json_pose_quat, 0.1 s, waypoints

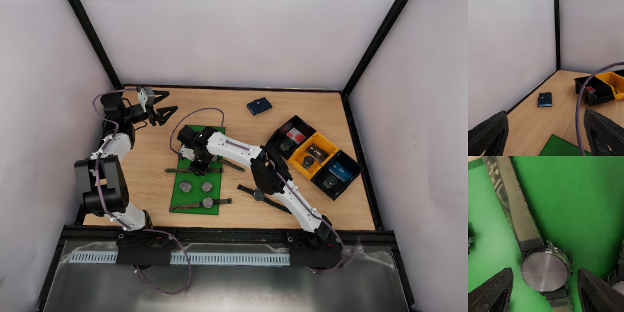R 279 132 29, 5 16 -99, 95 -31 0, 55. L 396 222 297, 50 -87 -1, -86 -50 -8, 65. Camera -203 19 972, 50 -2 -87, 1 -100 3
{"right": {"position": [0.279, 0.132, 0.029], "rotation": [0.048, -0.807, -0.585, -0.066], "gripper": 0.055}, "left": {"position": [0.396, 0.222, 0.297], "rotation": [0.327, 0.600, -0.379, 0.623], "gripper": 0.065}}

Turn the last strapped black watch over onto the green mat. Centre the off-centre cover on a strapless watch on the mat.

{"right": {"position": [0.279, 0.130, 0.039], "rotation": [0.048, -0.807, -0.585, -0.065], "gripper": 0.057}, "left": {"position": [0.397, 0.222, 0.297], "rotation": [0.326, 0.601, -0.381, 0.622], "gripper": 0.066}}
